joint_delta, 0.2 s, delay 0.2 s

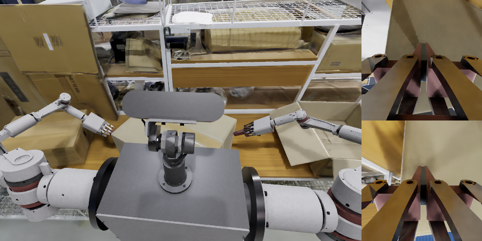R joints -17 36 -9 -84 140 44 96, 581 -253 193, 13 77 -62, -99 16 0, 0. L joints 19 25 -10 -83 -135 75 -92, 507 402 196, -6 -78 -62, 100 -8 0, 0. Torso joints 631. Base. Head 0 47. Camera -130 -41 981, 71 10 -70, 10 -99 -3

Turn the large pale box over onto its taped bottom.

R500501500501499495504500 L499503501500500506500500 B500500500
